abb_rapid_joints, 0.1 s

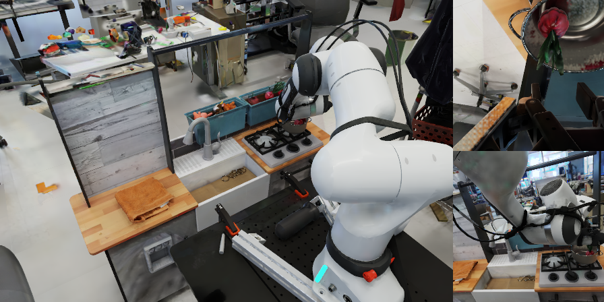R joints -27 70 -8 -75 -4 185 -4, 716 -458 262, 50 -39 -77, 39 90 -20, 44. Camera -240 464 1072, 66 -39 -64, -51 -86 0
MoveAbsJ [-27.4,70.2,-7.8,-74.8,-4.5,184.7,-3.7], vmax, fine, tool0;
g_MoveTo 44.1;

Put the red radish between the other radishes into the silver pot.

MoveAbsJ [-25.7,58.9,-4.4,-84.9,2.9,183.7,5.9], vmax, fine, tool0;
g_MoveTo 43.7;
